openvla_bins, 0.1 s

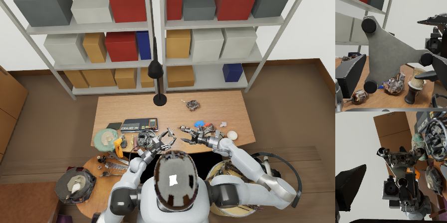R 86 150 1253, -92 -20 33, 9 72 69, 92. L 28 155 1260, 75 -63 20, 59 50 -63, 83. Camera 1556, -1 -50 -86

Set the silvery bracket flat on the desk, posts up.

128 128 128 128 128 128 236 128 128 128 128 128 128 108
